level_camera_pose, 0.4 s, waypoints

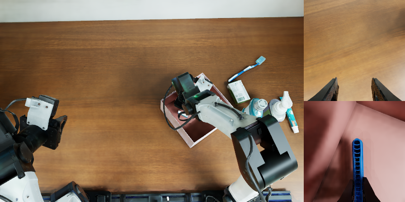R 134 881 352, 9 90 42, 86 14 -49, 8. L -268 670 222, 23 68 70, 95 0 -31, 35. Camera 920, -1 93 37, 100 1 0
R533720338509590542586514451008 L433667306523568570595500469035

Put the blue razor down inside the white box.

R534724338512590541586512450000
